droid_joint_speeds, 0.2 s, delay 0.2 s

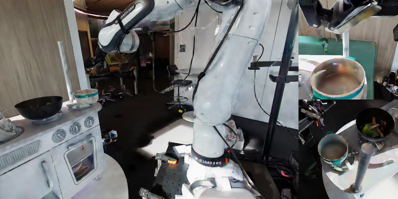R joints 0 -16 -14 -135 0 162 -5, 599 -143 185, 66 -10 -75, -16 -99 -1, 87. Camera 26 512 274, 35 -89 -30, -94 -35 -4

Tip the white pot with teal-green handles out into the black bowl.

[-0.02, 0.01, 0.02, 0.01, 0.01, -0.02, 0.00, 0.00]
